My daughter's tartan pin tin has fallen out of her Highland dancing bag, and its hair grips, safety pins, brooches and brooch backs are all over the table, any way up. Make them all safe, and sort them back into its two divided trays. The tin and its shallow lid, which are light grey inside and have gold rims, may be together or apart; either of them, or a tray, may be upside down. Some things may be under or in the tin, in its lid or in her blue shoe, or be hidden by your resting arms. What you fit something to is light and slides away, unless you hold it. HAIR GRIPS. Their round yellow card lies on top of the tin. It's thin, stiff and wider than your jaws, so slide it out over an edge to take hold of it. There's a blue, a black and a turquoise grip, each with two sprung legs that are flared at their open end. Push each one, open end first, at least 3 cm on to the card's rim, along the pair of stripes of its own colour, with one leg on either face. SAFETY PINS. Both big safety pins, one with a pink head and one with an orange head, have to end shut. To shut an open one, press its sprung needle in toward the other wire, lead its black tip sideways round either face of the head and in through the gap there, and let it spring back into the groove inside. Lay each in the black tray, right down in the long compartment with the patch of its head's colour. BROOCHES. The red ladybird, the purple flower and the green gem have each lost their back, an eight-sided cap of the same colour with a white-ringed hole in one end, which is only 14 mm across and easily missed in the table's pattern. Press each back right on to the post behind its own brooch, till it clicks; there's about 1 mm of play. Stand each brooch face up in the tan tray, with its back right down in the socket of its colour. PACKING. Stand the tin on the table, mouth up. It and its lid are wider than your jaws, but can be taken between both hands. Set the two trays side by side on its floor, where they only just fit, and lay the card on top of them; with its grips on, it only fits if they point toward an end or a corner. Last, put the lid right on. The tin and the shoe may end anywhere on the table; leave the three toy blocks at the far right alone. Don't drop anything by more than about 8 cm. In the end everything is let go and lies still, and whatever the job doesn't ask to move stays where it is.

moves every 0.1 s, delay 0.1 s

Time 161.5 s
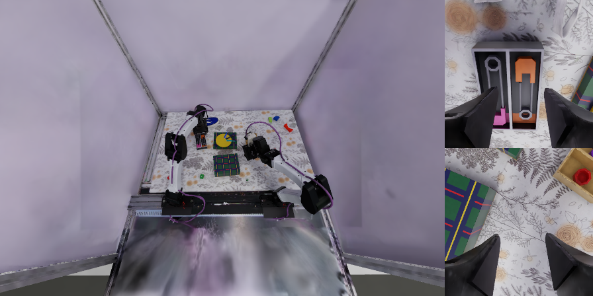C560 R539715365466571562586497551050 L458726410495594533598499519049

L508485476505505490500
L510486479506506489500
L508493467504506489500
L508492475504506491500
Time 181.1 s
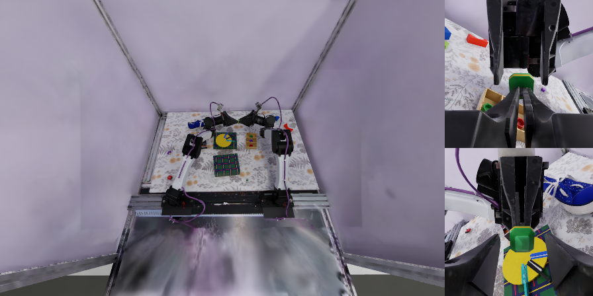C560 R527697421405483527514552584050 L525699421595470506488444418004

L500498501
L500498500
L500498500
L500498500
R503502501499501500500 L500498500
R505504501498501500500 L500498500
R504503501 L500498500
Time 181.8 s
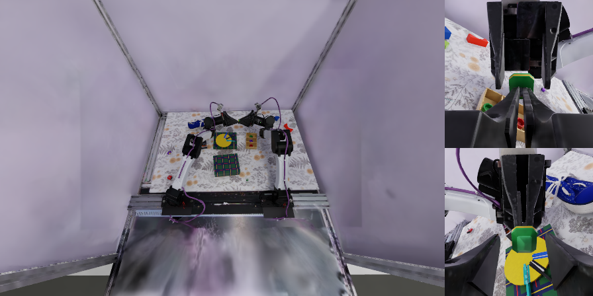C560 R526697421405483526514553584050 L525699421595470507488444418004

R504502501 L500498500
R502501501
R502501501
R502501501
R502501501
R502501501
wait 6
R501500500499501500460
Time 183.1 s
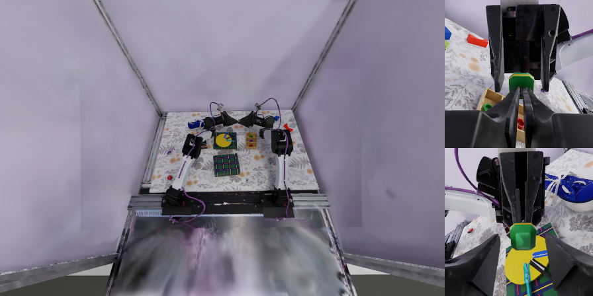C560 R527698421405483527514554583050 L525699421595470507488444418004

R500500500499500500460
R500500500500500500462
R500499500500500500476
R500499500500500500476
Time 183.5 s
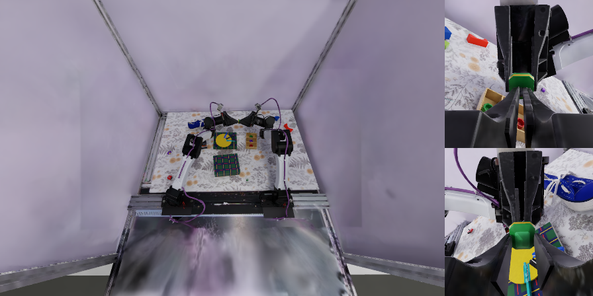C560 R527698421405483527514554583025 L525699421595470507488444418004

R500499500500500500476
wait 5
L500499500501500500516
L500499500501500500516
L485500502501500500514
L470501504
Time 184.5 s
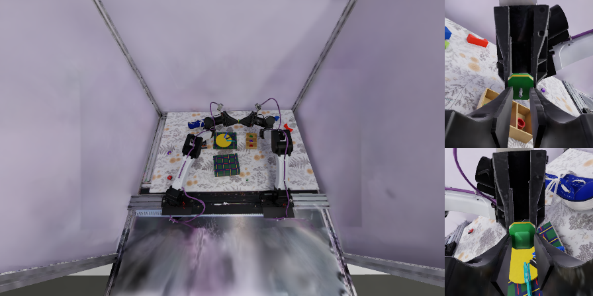C560 R527698421405483527514555582025 L525699421595470507488444418018

L471501504
L477503503
R500498500 L486502500
R500496487500500493490 L484501487496498506531
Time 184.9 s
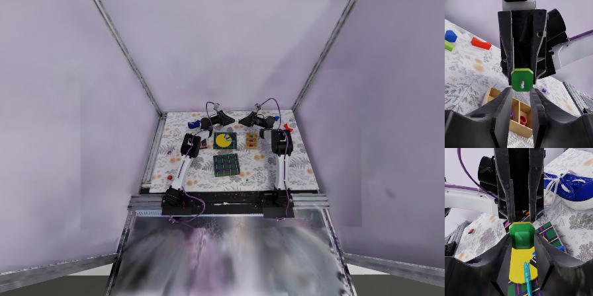C560 R527698421405483527514555582025 L519698423594468509489445417018

R500495474499500486490 L476500476491494511531
R500492473499500485490 L476497477493493511522
R500482469505499483490 L473489479497492511500
R500486466507498481490 L468496484497489512500
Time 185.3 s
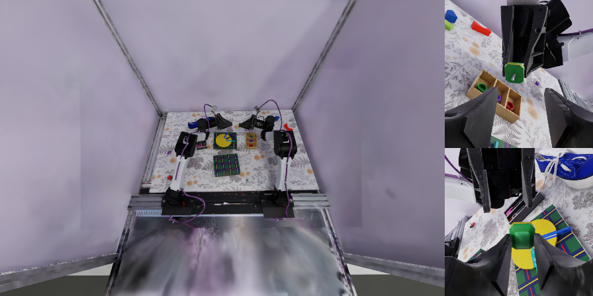C560 R527700415405494530521559578025 L514696416596476515497437422049

R500503464502498481490 L467518485490489513500
R501512461499498480490 L464524485488488514500
R502515459498498480490 L464523484489488513500
R501517457497498480490 L465525482488488513500
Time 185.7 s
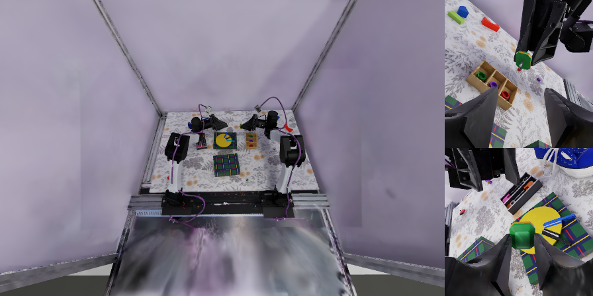C560 R529697407406509532532553579025 L505693409596487526511434426049

R499515453498497480490 L463522480488488513500
R498514451498496480490 L463522479488488514500
R499514452498496481490 L463525478487489514500
R500513452498496481490 L462527476487489514500
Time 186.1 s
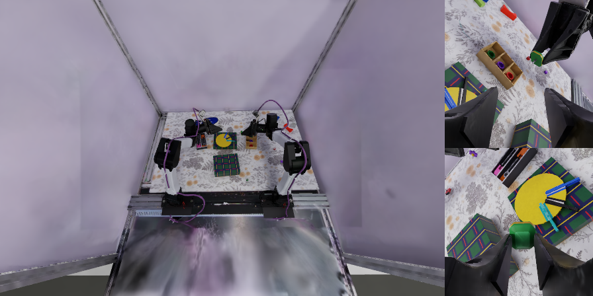C560 R530702394410531532544549576025 L493694400592501540529429436049

R501514452498496481490 L461530475486489514500
R501513452499496482490 L461534473484490514500
R501513452499496482490 L461533472484490514500
R502512453499497482490 L461533470484490514500
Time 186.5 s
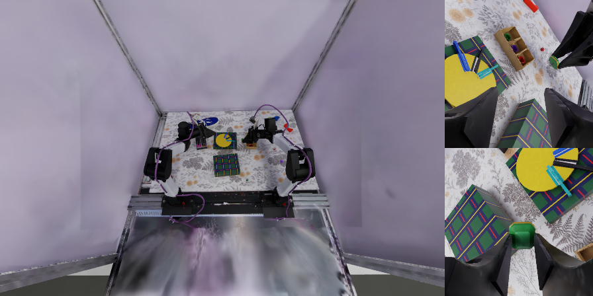C560 R531706383417547530551544574025 L483695394586513550543429445049

R502512455499497482490 L462534468483490513500
R503512455499497482490 L462535467483491513500
R503513456498497482490 L461535466482491513500
R503514457498498482490 L462536466482491512500
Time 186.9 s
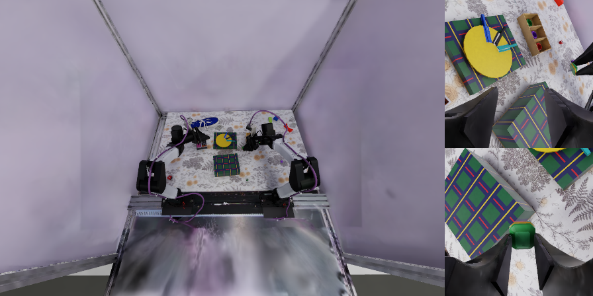C560 R533711369428564528559534574025 L470698386575528560559430459049

R503515457498498482490 L462536463481491512500
R504516457498498482490 L463536462481491512500
R505515458497499483490 L463536462481491512500
R505516459497500483490 L463536461481491511500
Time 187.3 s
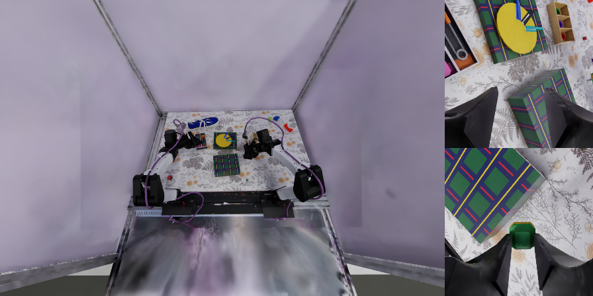C560 R534715358439575525562525574025 L460701378564540565570434472049

R505517459496501483490 L463537460480492511500
R505517460496502483490 L464537460480492510500
R506518461496502483490 L465536459480492510500
R506519462496503483490 L466536458480492509500
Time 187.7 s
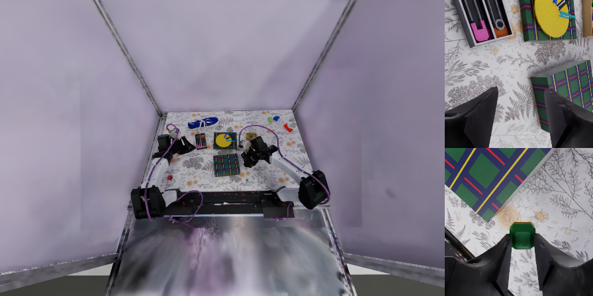C560 R535721344456587523565513575025 L446705369548555568581442491049

R506519462496503483490 L467534458480492509500
R506521464496504483490 L467534458480492509500
R507523466496504482490 L468534458480492508500
R507523469496505483490 L469533458481492508500
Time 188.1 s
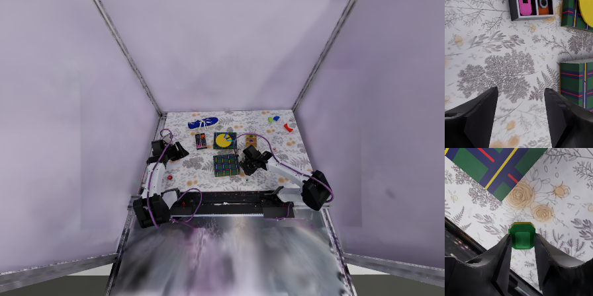C560 R536726334470593520565505575025 L436709361534566567586450505049

R506517479497504487490 L469533458481492507500
R505511487497504492490 L470532458481492507500
R504505494498504496490 L472531460481493507500
R502503496498503498490 L473531460481493507500
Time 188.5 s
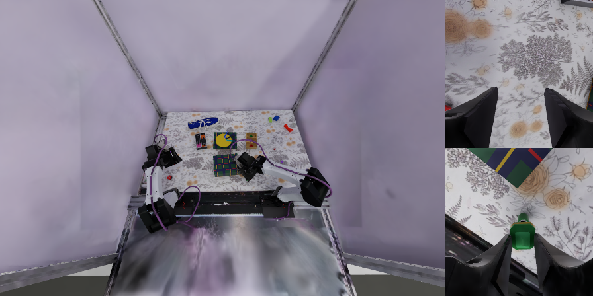C560 R537730329482596520567498574025 L423715351515577562590463524049

R502503495 L475530462482493506500
R501503495 L477529464483493505500
R501502495 L486525471486496502500
R501502496 L490523475487497501500
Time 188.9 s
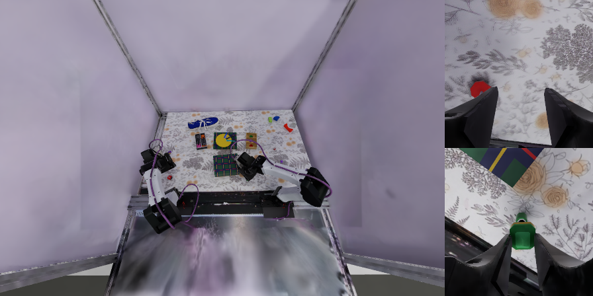C560 R538731328483597519569498572025 L413719342501584555590475537049

R500501497 L494522479488497500500
R499500498 L495522481489497499500
R499500498 L496521482490497499500
L497518484491498498500
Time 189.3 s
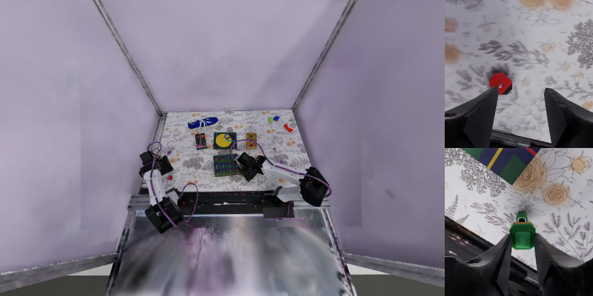C560 R538731328484597519569498572025 L410722339495586550589481542049

L499517486492499498500
L499516488493499497500
L500517488493499497500
L500516489493498497500
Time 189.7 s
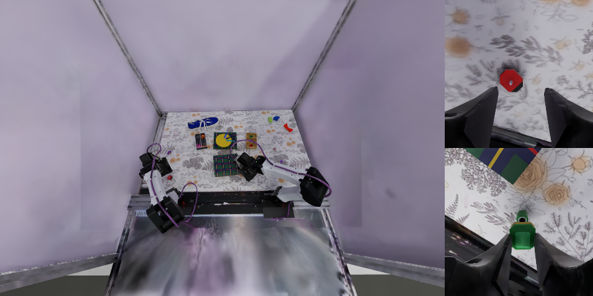C560 R538731328484597518569498572025 L407724336490588546588486545049

L502513491494500497500
L503512494495500496500
L504511495496501495500
L505511496496501495500
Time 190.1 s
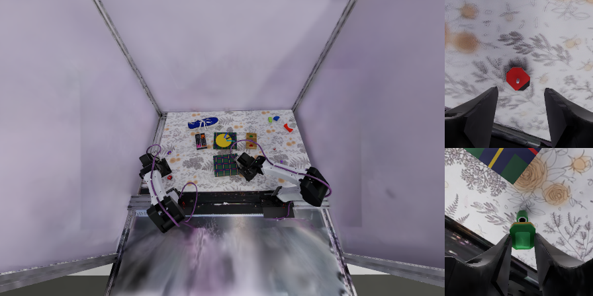C560 R538731328484597518569498572025 L407725335488589545588488547049

L506511496496501495500
L506511496496501495500
L506510497497501495500
L504506498498501496500
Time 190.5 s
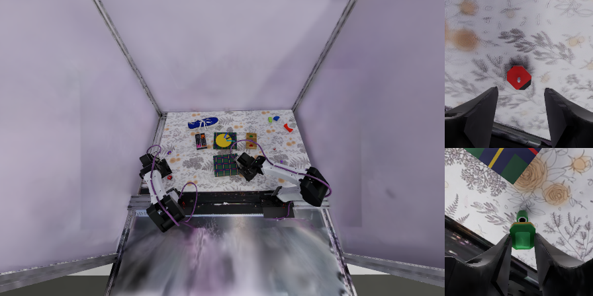C560 R538731328484597518569498572025 L407727334489590542587488547049

L503502500
L502500501
L502499502
L502499501
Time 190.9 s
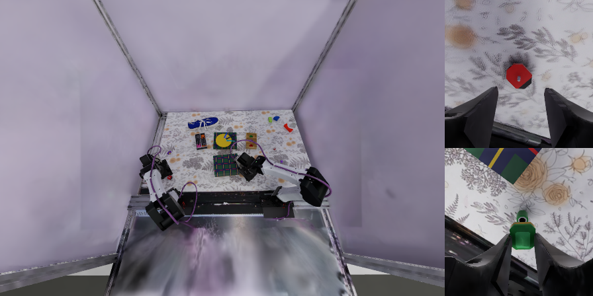C560 R538731328484597518569498572025 L407728334491591541587487547049

hold
hold
hold
hold
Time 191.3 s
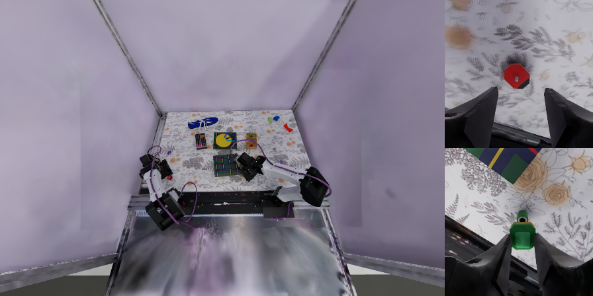C560 R538731328484597518569498572025 L408728334492591541587486547049

R500503500501499501490
R500506500
R499508501
R497507503502500503490
R495503505503500503490
R495502504503500503490
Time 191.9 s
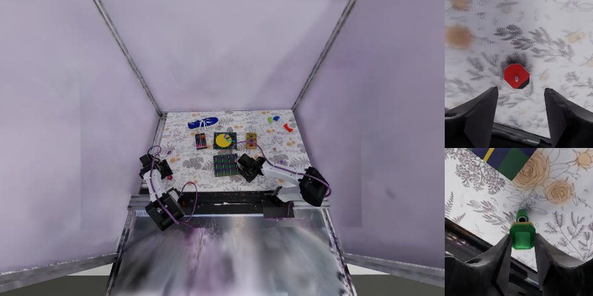C560 R539734327485597517569498572025 L408728334492591541587486547049

R495499505503500503490
R495499505503500502490
R496498505
R496498505
